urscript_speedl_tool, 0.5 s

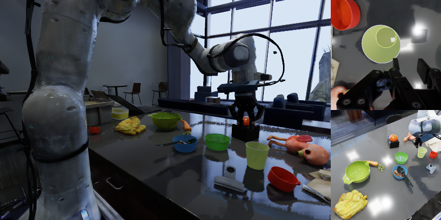R 316 202 605, 8 99 -11, -63 13 76, 31. Camera 345, 0 21 98, 100 2 0

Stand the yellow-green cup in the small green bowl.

speedl(in_tool([0.000, -0.002, 0.003, 0.00, -0.01, -0.01]), a=5)
rq_move(163)
